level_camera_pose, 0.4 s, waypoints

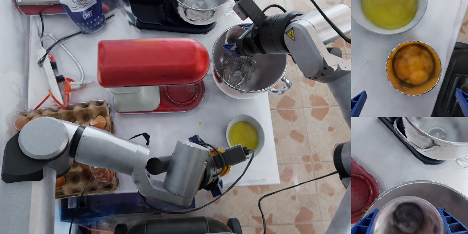R 165 768 399, -39 83 40, 72 0 69, 68. L 98 861 60, 32 94 14, 38 1 -92, 101. Camera 1005, 0 98 22, 100 0 0
R541692350461583540572500569068 L525715265532594514538501408101

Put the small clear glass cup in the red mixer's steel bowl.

R541692350461583540572500569055 L526718264531594512536500407102
